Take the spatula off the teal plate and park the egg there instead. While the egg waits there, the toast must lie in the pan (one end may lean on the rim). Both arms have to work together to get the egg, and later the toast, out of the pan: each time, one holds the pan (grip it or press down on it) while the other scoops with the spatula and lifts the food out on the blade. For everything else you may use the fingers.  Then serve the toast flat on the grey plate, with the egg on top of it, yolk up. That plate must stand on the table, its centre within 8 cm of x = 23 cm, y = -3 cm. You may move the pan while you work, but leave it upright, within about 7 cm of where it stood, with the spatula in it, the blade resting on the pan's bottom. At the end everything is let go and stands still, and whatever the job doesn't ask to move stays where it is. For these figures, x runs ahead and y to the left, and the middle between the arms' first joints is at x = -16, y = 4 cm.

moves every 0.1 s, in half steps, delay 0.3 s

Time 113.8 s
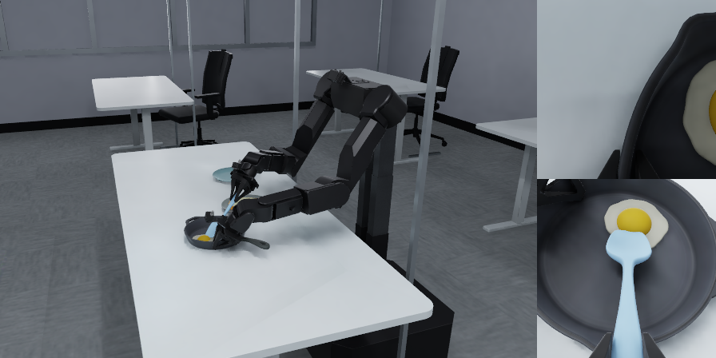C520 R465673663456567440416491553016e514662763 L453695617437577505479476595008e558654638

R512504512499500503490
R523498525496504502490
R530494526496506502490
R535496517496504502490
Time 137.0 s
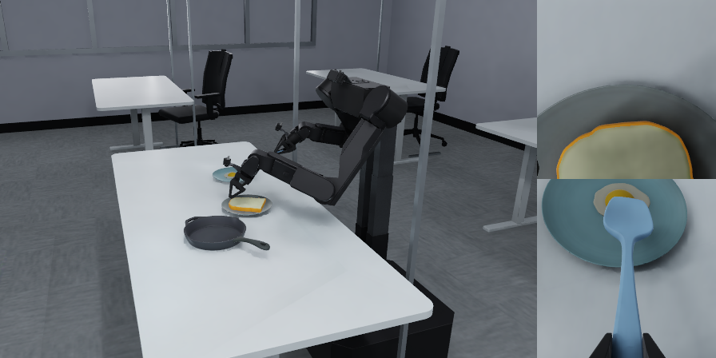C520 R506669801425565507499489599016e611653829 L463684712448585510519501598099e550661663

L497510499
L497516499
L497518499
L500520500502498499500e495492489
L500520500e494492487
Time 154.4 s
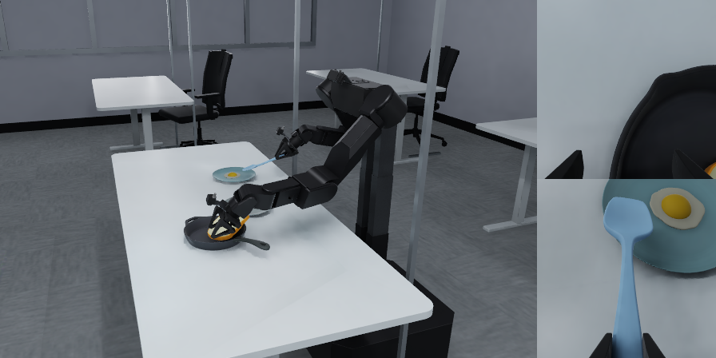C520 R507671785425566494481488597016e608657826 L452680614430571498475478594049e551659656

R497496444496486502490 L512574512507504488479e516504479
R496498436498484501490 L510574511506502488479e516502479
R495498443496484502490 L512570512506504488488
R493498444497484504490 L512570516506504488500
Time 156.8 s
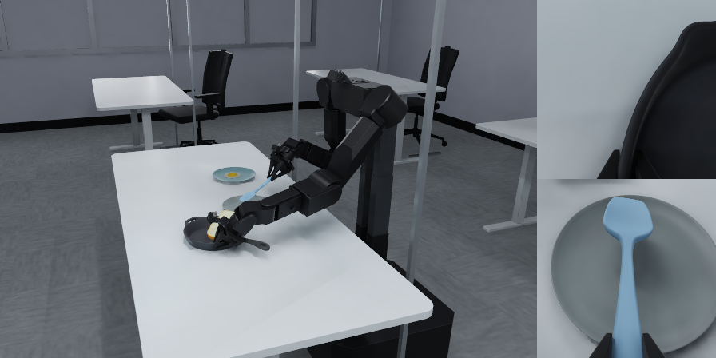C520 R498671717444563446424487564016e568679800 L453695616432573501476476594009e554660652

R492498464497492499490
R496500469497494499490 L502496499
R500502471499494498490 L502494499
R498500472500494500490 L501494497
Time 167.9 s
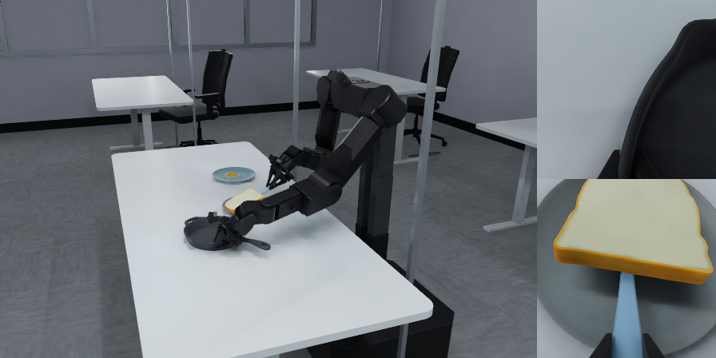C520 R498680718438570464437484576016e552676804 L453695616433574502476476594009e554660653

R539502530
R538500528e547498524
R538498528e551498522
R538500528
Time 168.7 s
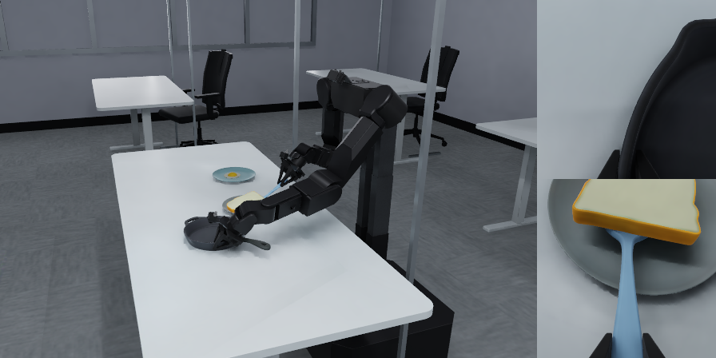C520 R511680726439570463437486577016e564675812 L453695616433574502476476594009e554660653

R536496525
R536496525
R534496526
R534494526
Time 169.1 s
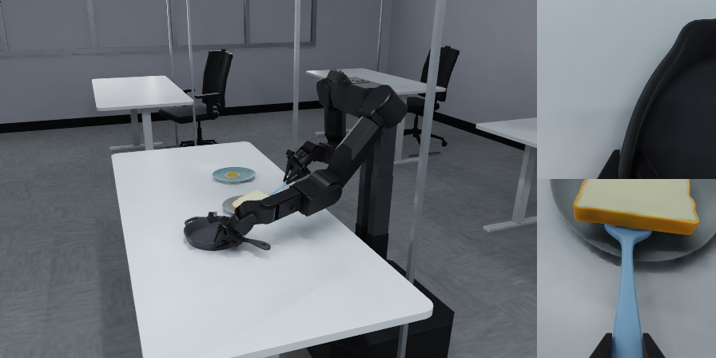C520 R518679731439570463438486577016e571672818 L453695616433574502476476594009e554660653

R528486522
R527478518499500503490
R517460512494500510490
R515454513493500512490
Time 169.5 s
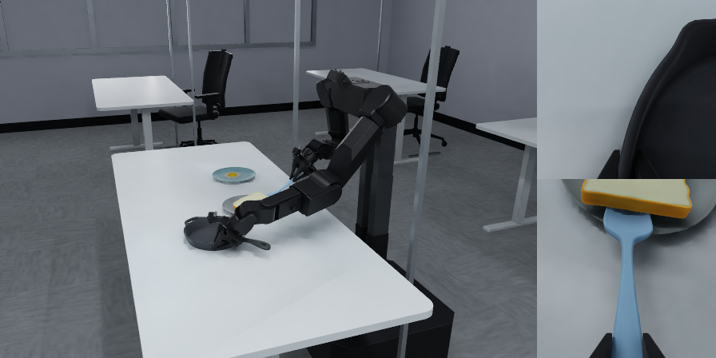C520 R525678735439570463437486577016e576669823 L453695616433574502476476594009e554660653

R508470507497500508490
R504488503
hold
hold
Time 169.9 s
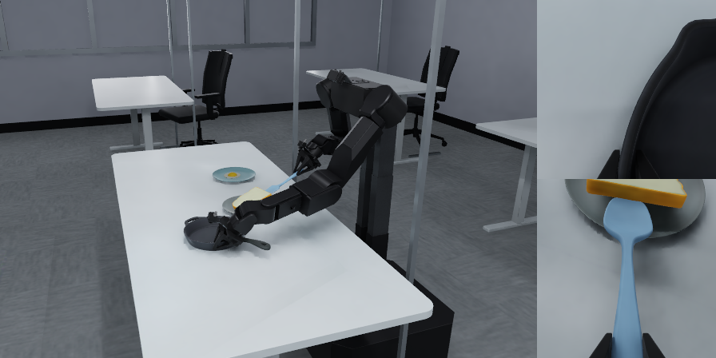C520 R527671737435565460438486577016e580667825 L453695616433574502476476594009e554660653

hold
R490500489
R482500477
R465500455498498501490
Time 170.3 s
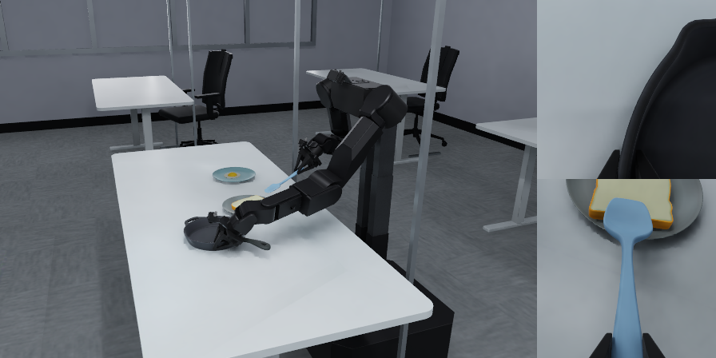C520 R527671738435565461438485577016e579668824 L453695616433574502476476594009e554660653

R455502439496496502490
R458504445498496501490
R459508447500496500490
R456508441500496500490
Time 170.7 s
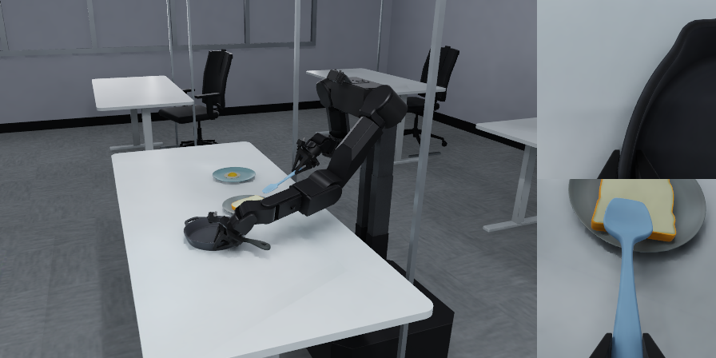C520 R523670731435564459437485576016e574671819 L453695616433574502476476594009e554660653

R449506436500496500490
R466506456
R465506459500498500490
R461510450502496499490e475512448
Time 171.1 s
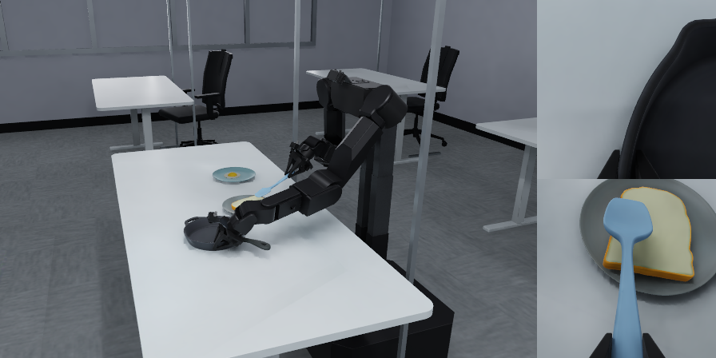C520 R515670720437563456434485573016e565676809 L453695616433574502476476594009e554660653

R448504434500496500490e464514431
R464502457
R465508459499498498490
R461508450501496497490
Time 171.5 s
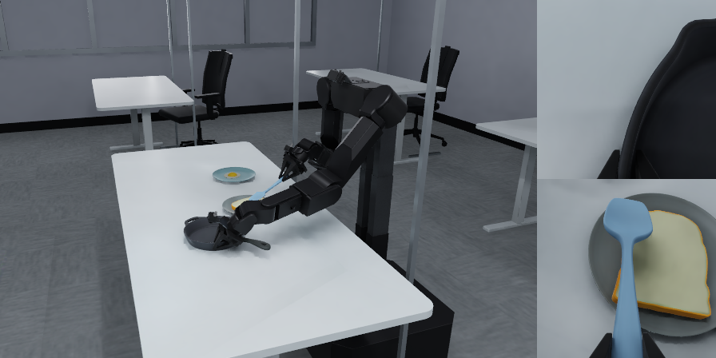C520 R508670711437563454432484571016e558678800 L453695616433574502476476594009e554660653

R447504435500496500490
R462500454
R467510458502498499490
R461510450501496497490
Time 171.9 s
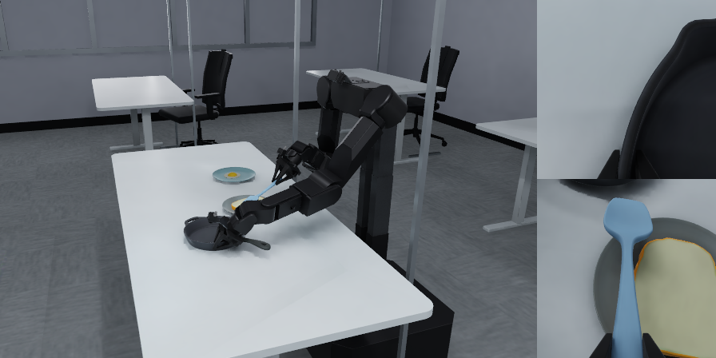C520 R502669702438562451429484569016e552679791 L453695616433574502476476594009e554660653

R448504434499496498490e461494437
R461498456e476496454
R469508457501498497490
R462510447
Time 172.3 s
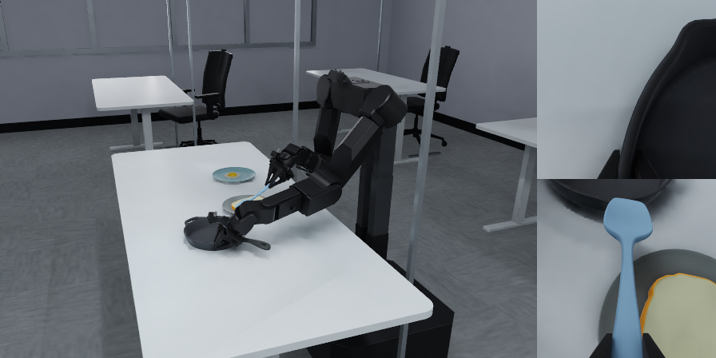C520 R494669693439561450428483567016e545678783 L453695616433574502476476594009e554660653

R448506434501496497490
R466500452
R465508459501498497490
R459514451501496497490e456478468
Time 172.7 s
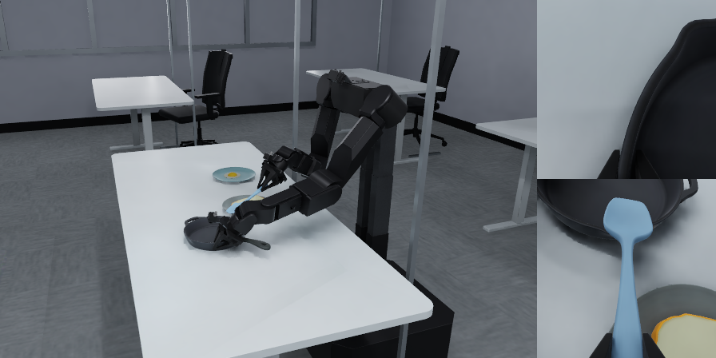C520 R488670683441561448426483565016e539676776 L453695616433574502476476594009e554660653

R453514438501496497490e445472460
R452518441
R463540442501496497490
R482542462504496494490
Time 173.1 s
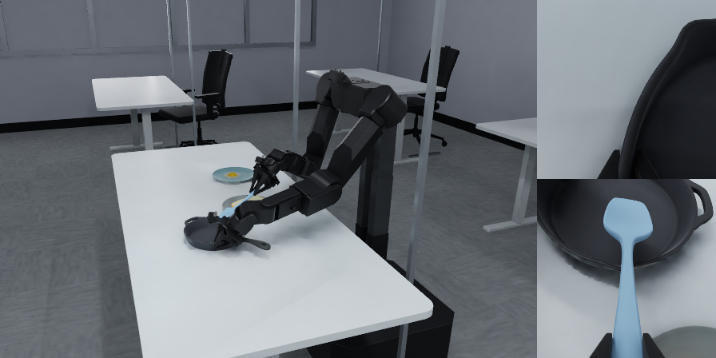C520 R480670675441561446424483563016e533673769 L453695616433574502476476594009e554660653

R482548477505500496490
R479548475e481488487
R485552478e480486490
R492546488505500497490
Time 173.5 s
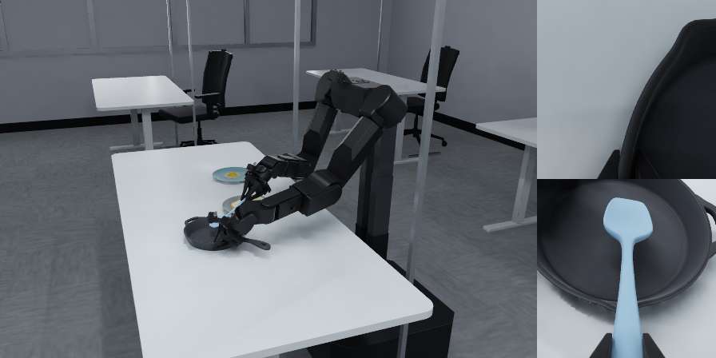C520 R475676668442560445423483562016e527670764 L453695616433574502476476594009e554660653

R496532495
R497524499
R500516500
R502510499e490494503
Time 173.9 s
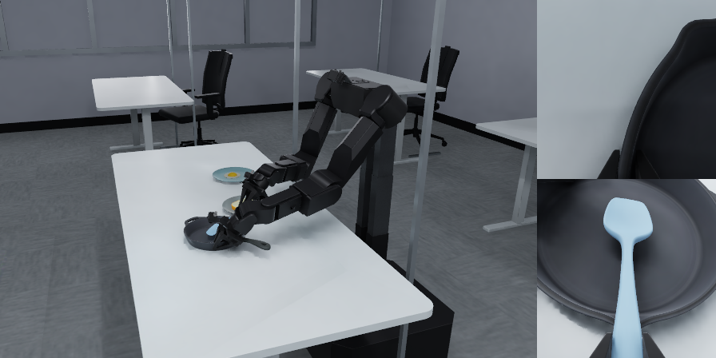C520 R473683665442561445423483562016e525669763 L453695616433574502476476594009e554660653

R501508497501500497530e490494503
R497506499502498499530
R493504503502500499525
R494506505502502499506
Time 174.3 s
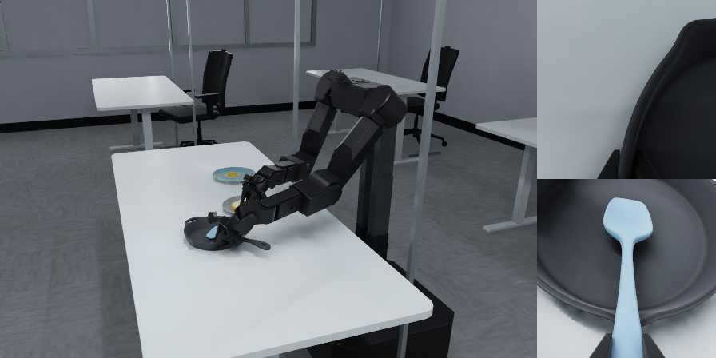C520 R474684664443561445423484562019e525669763 L453695616433574502476476594009e554660653

R493506503
R496504502
hold
R498492501
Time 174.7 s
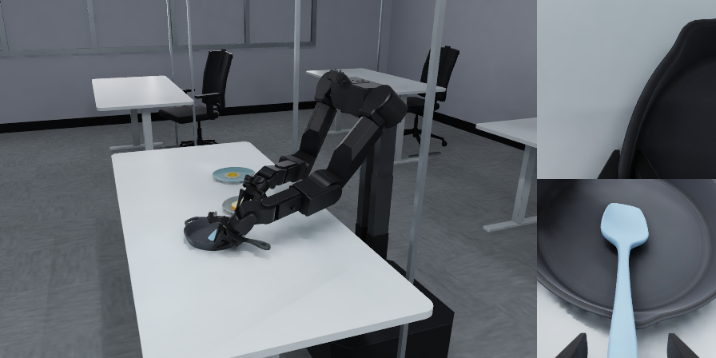C520 R473684664443561445423484562044e524669763 L453695616433574502476476594009e554660653

R498486501
R497464499
R499448498
R500430496
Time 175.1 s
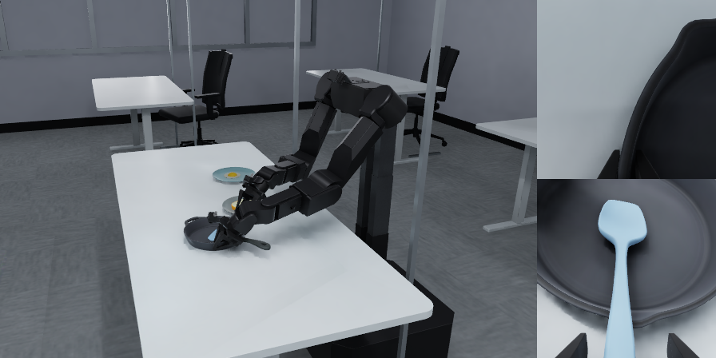C520 R473685664443562446423483562044e524668763 L453695616433574502476476594009e554660653

R502426495e469480499
R502450495e476484500
R502472495498496505500
R507494497
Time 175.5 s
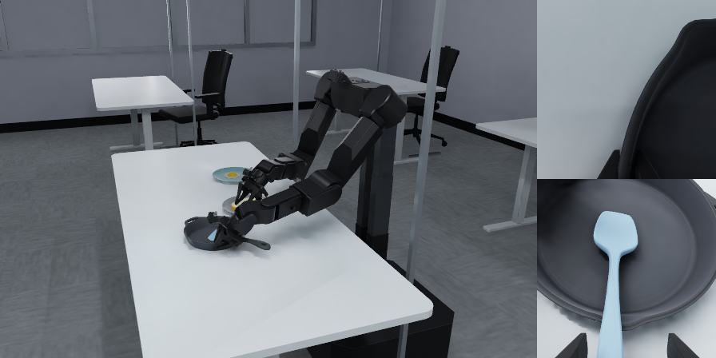C520 R473676665444563447424485563044e521666762 L453695616433574502476476594009e554660653

R508500498
R508500498
R508500498
R508502498
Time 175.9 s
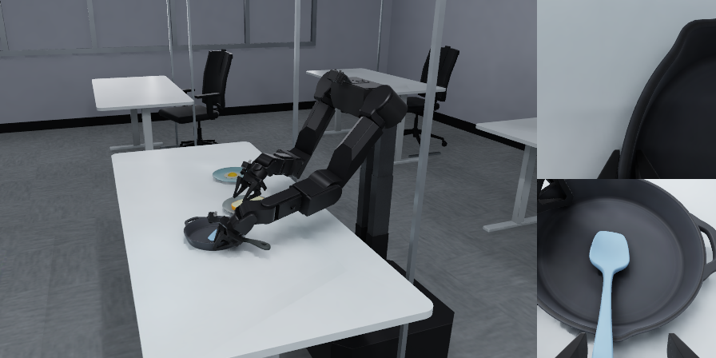C520 R471672664442561446424483563044e518665762 L453695616433574502476476594009e554660653

R506504499
R504502500
hold
hold
hold
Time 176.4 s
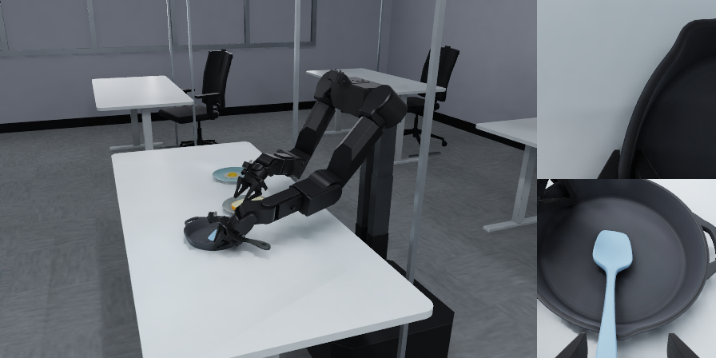C520 R472672664443562446423484562044e519665762 L453695616433574502476476594009e554660653

hold
R498502510500502500516 L500494500506500499492
R497502521499504498516 L498486501513500500492
R494504547500508496510 L497474499523500502492
R489504565500512496500 L492462497529500504493
R485500576497516495500 L484446494526500508493
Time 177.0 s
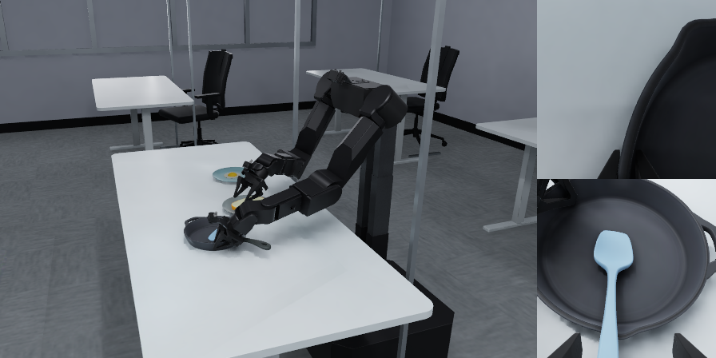C520 R473672665443562446423484562058e519665764 L454695616433574504475472593008e554660653

R485500576499516494500 L475432490525500510493
R487496575497514495500 L478418486517500512492
R485496576498514496500 L482406480506498513492
R487498570497514495500 L506416466500492513492
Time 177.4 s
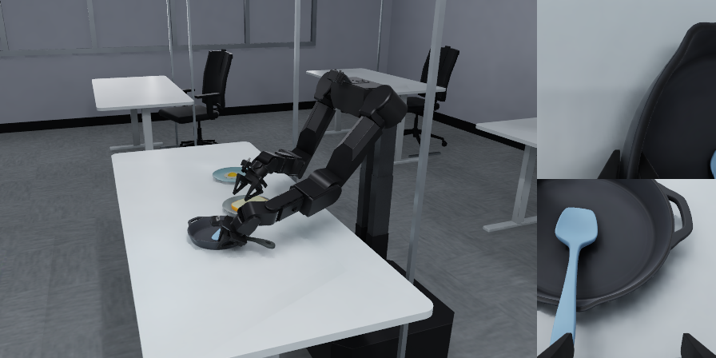C520 R471674679441565452429486569059e521668772 L458694617436575517474457586009e554660653

R489498561497512495500 L526418448495486518492
R492496548498510496500 L535430448495486518492
R490496549498510496500 L544444452496488515492
R491500551498512496500 L546446452496488515492
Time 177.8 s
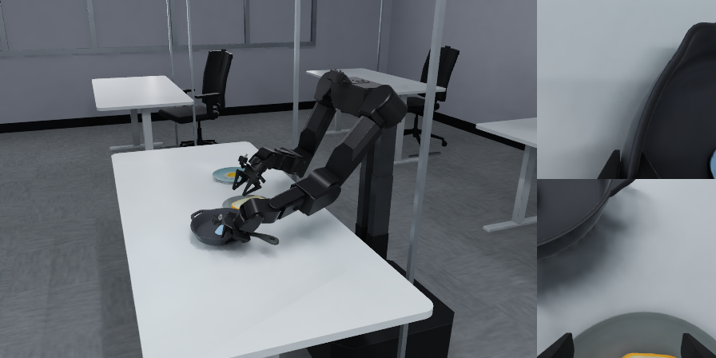C520 R469674692440567457434489575059e524669781 L463689614436575519471454584009e555661653

R490500554498512496500 L547444444493486514492
R489500552498510496500 L546440443492486515492
R489498552498510496500 L549440441492486515492e534512484
R488498554498512496500 L554442437491486513492e539512479
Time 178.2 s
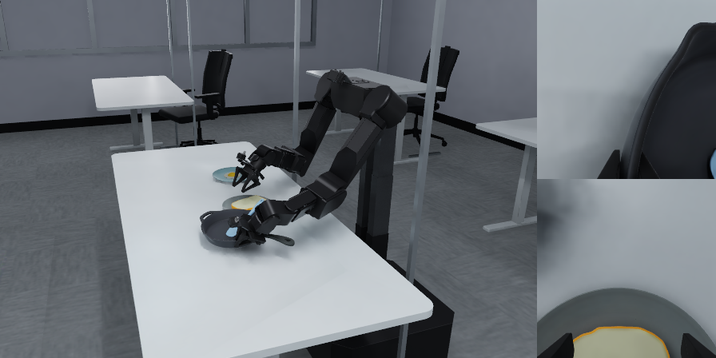C520 R468675702439569461439491579059e526670787 L475690609435574517466452581009e562666656

R490500558498512496500 L561448433489488510492
R490500562500512496500 L556448440490488511492
R491500551500510496500 L535446452491490513492
R489498556498512496500 L524456457493492512492
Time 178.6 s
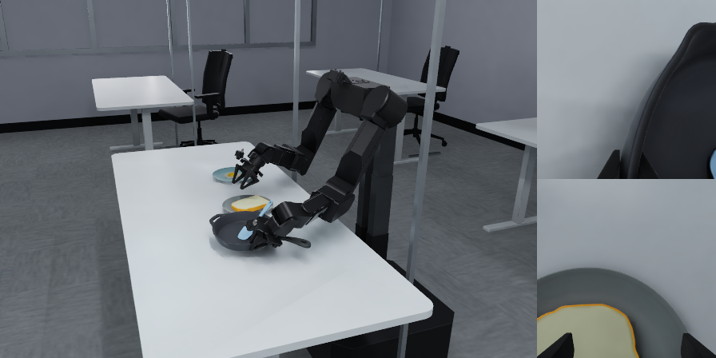C520 R467675712438570464444493583059e528670794 L488689602434574512461453579009e569670655

R489500565497514495500 L517464461493492512492e526502476
R488502581499516494500 L508480470490494511492e531502476
R486502582500516496500 L501496475485500505492
R487498575498516496500 L490498485479504501492
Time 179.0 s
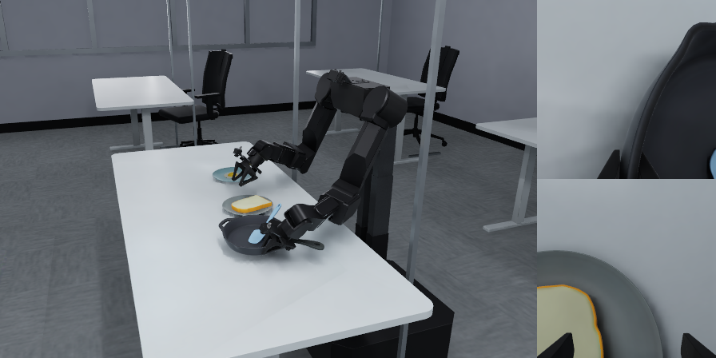C520 R466676723438572469450495587059e530669801 L495689597431572509458451576009e575672654

R489500574499516494500 L484496490477504498492
R488500563500512496500 L486500493476506496492
R488498554499510498500 L489502492475506494492
R493500537499508498500 L495500494480504494493
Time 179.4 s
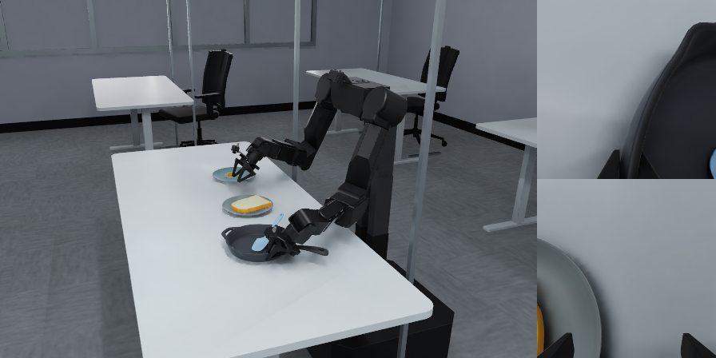C520 R464677738439575476459496591059e533668809 L498695595434575500457462582008e580673653

R495498522499506498500 L500504496487504495493
R496496511e494492512 L503500496493502499493
R496496506e494492510 L505500496
R495496504 L505502496496502497514
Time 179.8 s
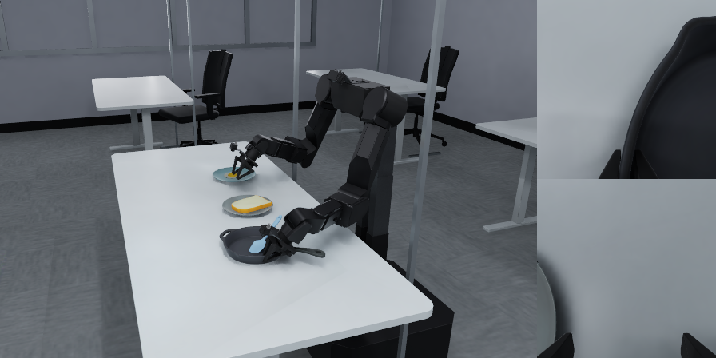C520 R463678745439576479463497593059e535667814 L495695595436576493458473587008e581673653

R498496496 L505500496496502497513
R498496496 L505500496497500499511
R498496496 L504500498
R498498496 L504504500
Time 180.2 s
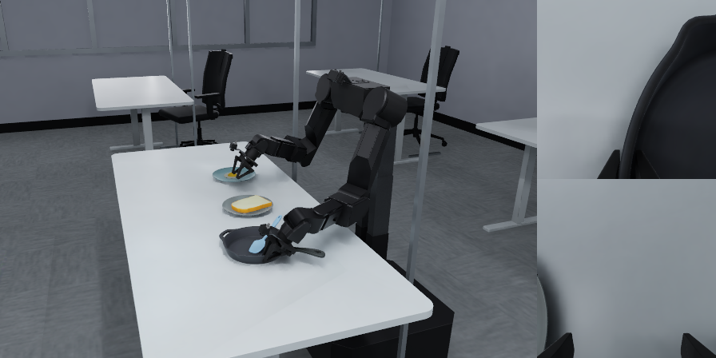C520 R463678747440577480464497593059e534666815 L495695595436577492459475587018e581673652

L503506501
L502500499500500500511
L502494499500500500511
L503484496500500500517
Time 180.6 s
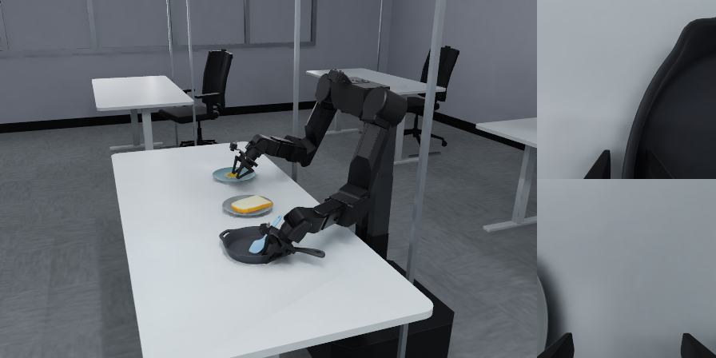C520 R463678747440577479464497593059e534666815 L496695594436577492458475587019e581673652

L501474493500500500511
L500450487499500503506
Re491492509 L497428484
Re489490510 L492438484496498506500
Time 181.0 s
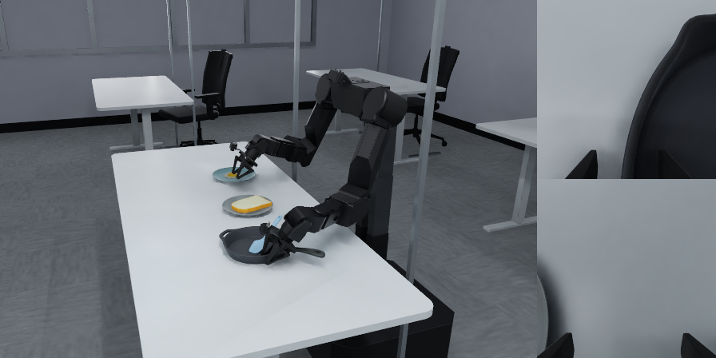C520 R462678746439577479464497593059e534666815 L497694594438578492458476588039e581673652

L476438483497498508500e486486476
R498500505 L477448489e485484474
L474448488
L473456495498502505500
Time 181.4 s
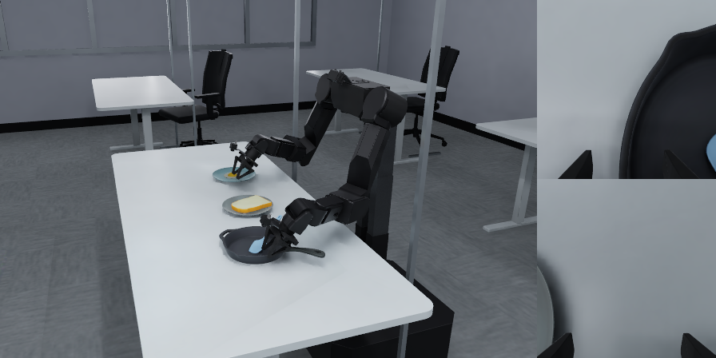C520 R463678746440577479464497593059e533665816 L497686593437578492458475587039e580671650

L474464497
Re490490511 L479472497
Re490488511 L476470496
L478472495e492488479
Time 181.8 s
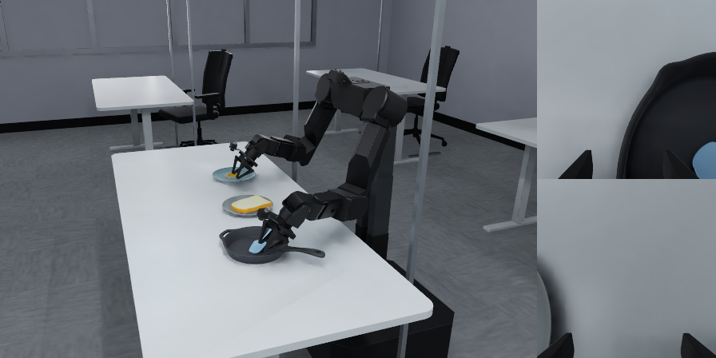C520 R462678746439577479464497593059e533664816 L495681591438578492458476588039e578669647

L480478496e497488479
L488486497
L484488499
L479484499
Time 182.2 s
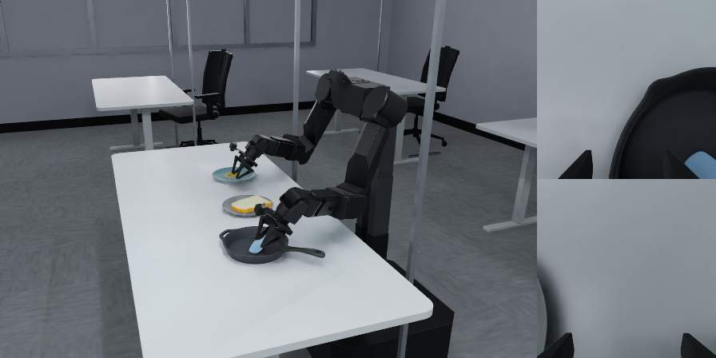C520 R462678747440577480464497593059e532663817 L492676591437577491459476588039e577668645

L479484499
Re490492507 L485492501
Re493492508 L492502502e501494488
R498498505 L492502502e504496489
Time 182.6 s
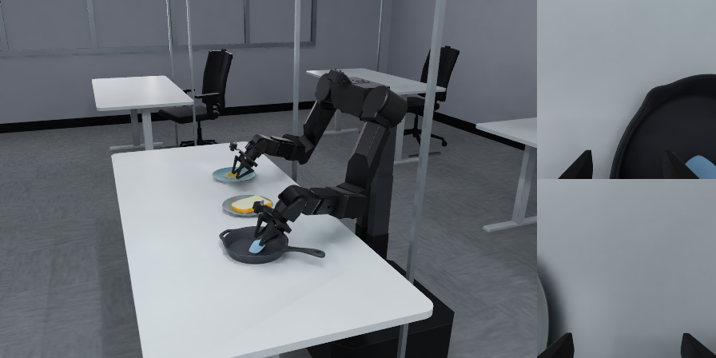C520 R462678746440577479464497593059e531663818 L491674590436577491459477588039e576667643

R498498505 L494504501
L494504501
L496510502
L496506502
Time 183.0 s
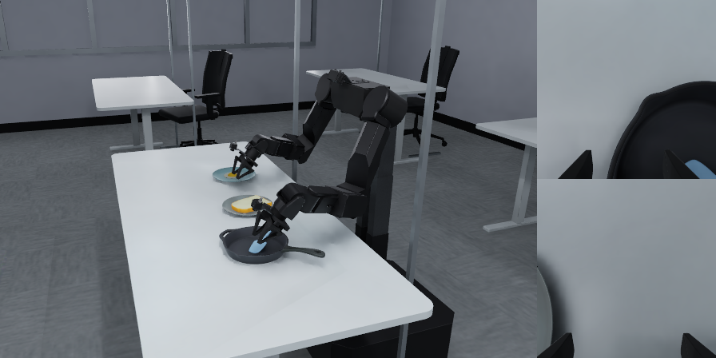C520 R463678746440577479464498593059e531663818 L490673590436577491459477588039e576667642

L496506502
L496506502
L496506502
L496506502
L498506501
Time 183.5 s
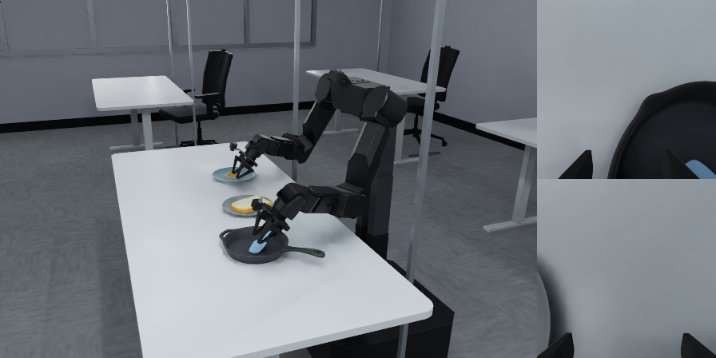C520 R462678746440577479464497593059e530662818 L490673590436577491459476588039e576666642

L500504500
L500502500
hold
hold
R495500504e504502500
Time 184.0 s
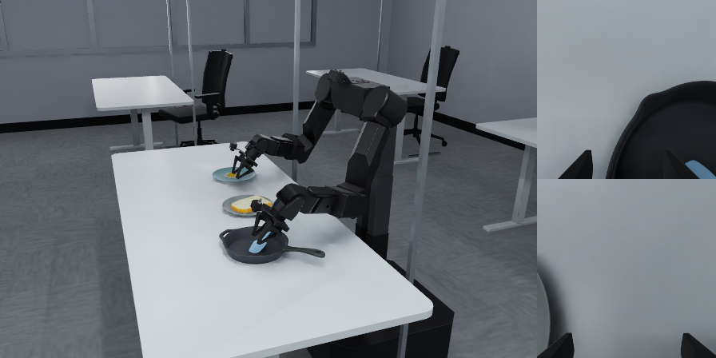C520 R462678746439577479464497593059e531662818 L490674590437577492459476588039e576666642

R487498519500504500500e512506501
R475500545499512498500e522510500
R467506569499518494500e533516500
R466518592499522489500e545522496
R470526608498524487500e552526493
R477530624500526487500e556526493
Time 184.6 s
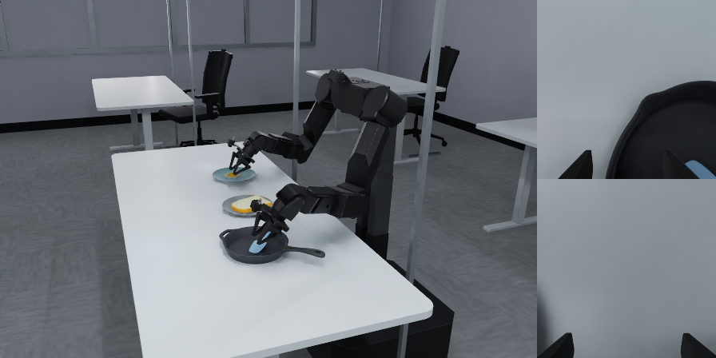C520 R457674754437576482468497595059e533663819 L490674590437577492459476588039e576666642

R491538633499528485500e558526492
R502542634499528485500e557524490
R514546626498526483500e555522489
R521546609498524483500e548518488
